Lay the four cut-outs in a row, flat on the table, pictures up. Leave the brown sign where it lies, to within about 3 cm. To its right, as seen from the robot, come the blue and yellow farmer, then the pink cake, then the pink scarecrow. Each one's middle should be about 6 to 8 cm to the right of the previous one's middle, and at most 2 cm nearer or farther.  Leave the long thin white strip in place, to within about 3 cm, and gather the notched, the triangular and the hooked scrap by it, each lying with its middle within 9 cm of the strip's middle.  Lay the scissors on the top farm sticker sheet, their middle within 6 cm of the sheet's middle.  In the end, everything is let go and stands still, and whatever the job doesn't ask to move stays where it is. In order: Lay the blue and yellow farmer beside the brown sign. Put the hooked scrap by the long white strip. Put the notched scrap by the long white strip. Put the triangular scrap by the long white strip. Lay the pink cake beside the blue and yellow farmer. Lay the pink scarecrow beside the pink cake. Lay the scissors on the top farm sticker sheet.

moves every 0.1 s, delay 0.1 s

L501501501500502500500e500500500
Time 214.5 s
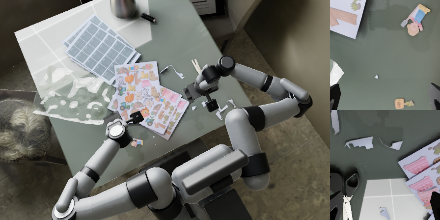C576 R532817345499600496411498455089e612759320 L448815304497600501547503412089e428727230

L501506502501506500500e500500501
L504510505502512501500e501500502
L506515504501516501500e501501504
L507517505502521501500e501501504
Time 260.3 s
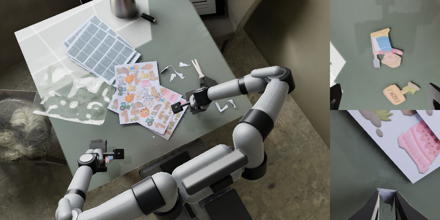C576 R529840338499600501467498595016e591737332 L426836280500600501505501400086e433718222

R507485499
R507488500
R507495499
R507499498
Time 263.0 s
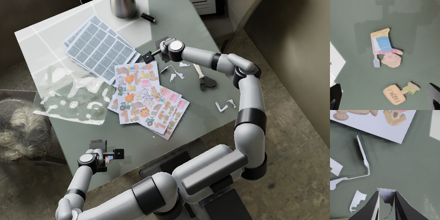C576 R496825395496600507455491589016e565746340 L426836280500600501505501400087e433718222

R495503506494500496490e481509499
R496504502496500498490e488506499
R497503499e495504499
R497502498
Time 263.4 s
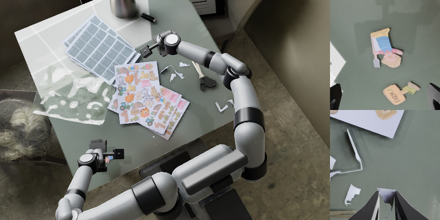C576 R496825399501600501456499590016e559748340 L426836280500600501505501400087e433718222

R498502499
R498501500
R498501500
R498501499
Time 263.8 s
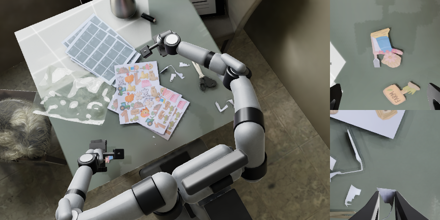C576 R496826399501600501456499590016e558749340 L426836280500600501505501400087e433718222

hold
hold
hold
hold
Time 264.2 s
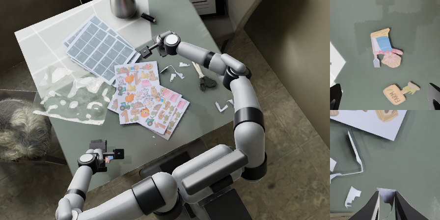C576 R495826399501600501455500589016e558749340 L426836280500600501505501400087e433718222

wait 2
R499506500
R499512500
R500516499
R500516500
R499510501
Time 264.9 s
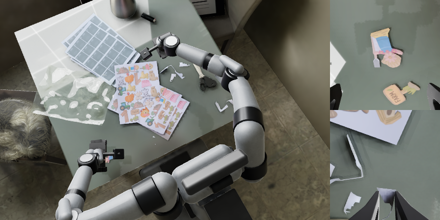C576 R495831398501600500455501589016e557751340 L426836280500600501505501400087e433718222

R499510501
R499512502
R500515502
R500516500
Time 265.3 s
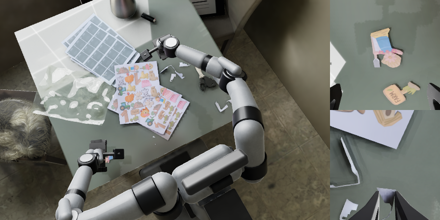C576 R495835398501600500455500589016e555754339 L426836280500600501505501400087e433718222

R499510500
R499510501
R499512502
R499515501
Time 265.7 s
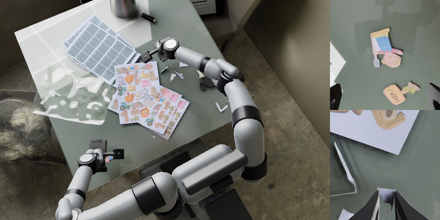C576 R495840398501600500455500589016e554756338 L426836280500600501505501400087e433718222

R499515500
R498510500
R499506501
R499505501
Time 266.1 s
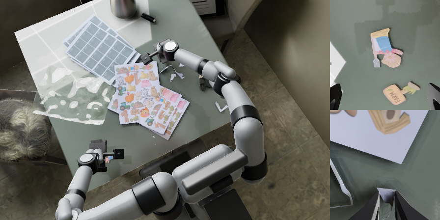C576 R495845398501600500455501589016e551758337 L426836280500600501505501400087e433718222

R500505502
R500505501
R499502501501500500514
R499501501501500500513
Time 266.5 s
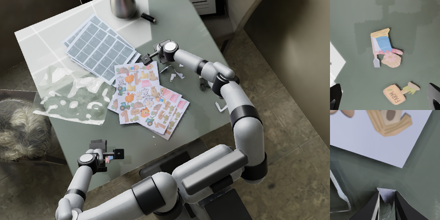C576 R495846398501600500455501589016e550759337 L426836280500600501505501400087e433718222

R500500502501500501511
hold
hold
hold
